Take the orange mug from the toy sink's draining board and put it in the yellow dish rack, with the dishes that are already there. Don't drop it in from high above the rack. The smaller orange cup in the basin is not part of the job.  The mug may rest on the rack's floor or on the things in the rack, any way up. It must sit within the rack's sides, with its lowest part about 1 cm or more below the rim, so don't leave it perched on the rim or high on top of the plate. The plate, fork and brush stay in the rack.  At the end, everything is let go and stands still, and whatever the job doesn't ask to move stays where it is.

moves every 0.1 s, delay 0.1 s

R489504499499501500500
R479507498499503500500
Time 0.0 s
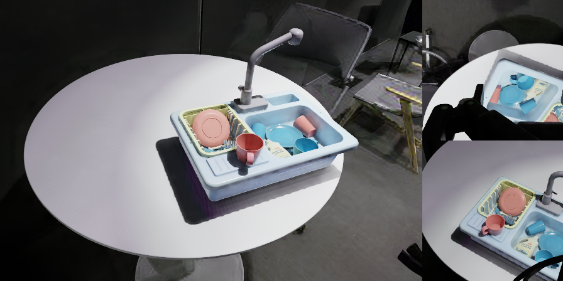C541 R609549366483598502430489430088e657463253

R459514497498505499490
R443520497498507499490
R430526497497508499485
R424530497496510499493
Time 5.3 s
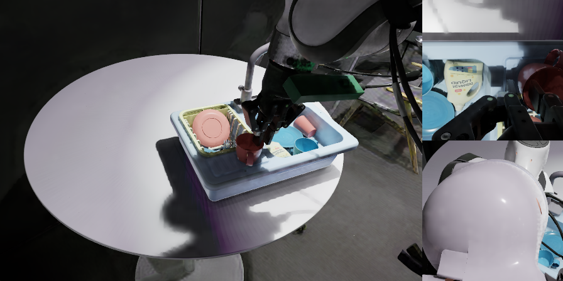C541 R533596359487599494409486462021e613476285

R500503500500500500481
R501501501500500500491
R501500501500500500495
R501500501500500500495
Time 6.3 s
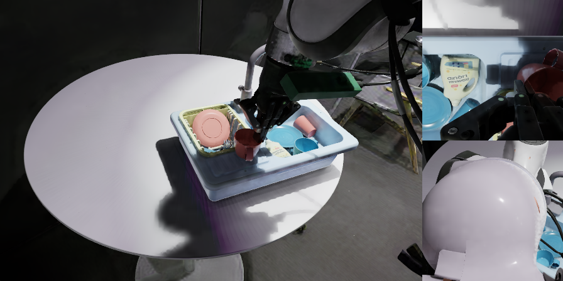C541 R531593360486599495409485461005e612476286

R461490545501483496495
R456504552501481495495
R463520548501483495496
R471529541501486495496
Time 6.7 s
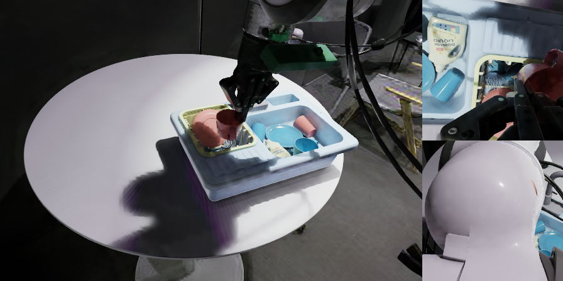C541 R520588368487599494415486449005e607482291

R483529529501490496496
R491524520501493497496
R497511513500495497496
R499501511501495498496
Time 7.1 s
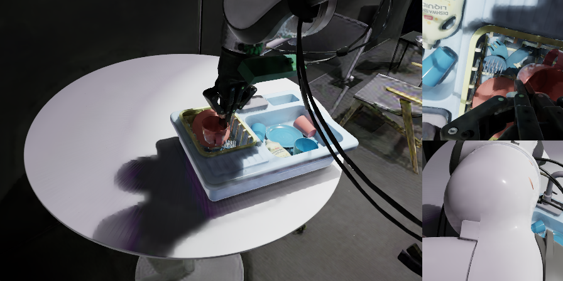C541 R514598374490599493418488444005e599492298

R500495509501496498496
R501494507501496498496
R502495506500496498496
R503496505500496498495
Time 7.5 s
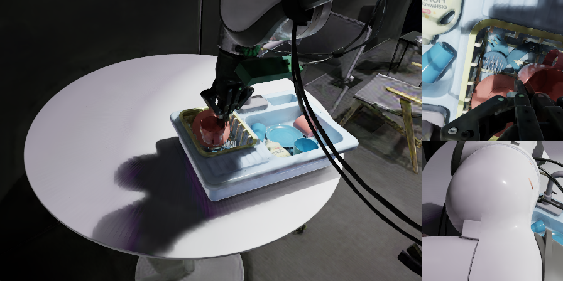C541 R513598376490599494419488443005e598493299

R503497505500497498496
R502499504
R501501502
hold
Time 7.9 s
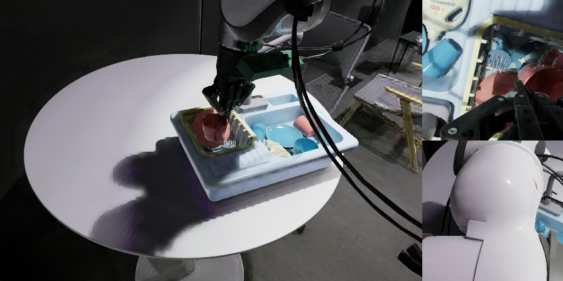C541 R514597377492599494420489441005e599494299

hold
hold
hold
hold
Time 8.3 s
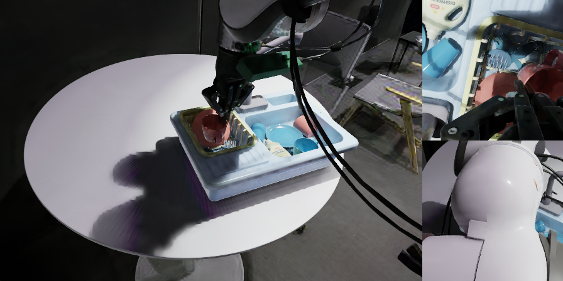C541 R514598377492599493420489440005e598495300

hold
R500502500
R499505500
R499506500
R498509501
R497510501
R496510502
R496510502
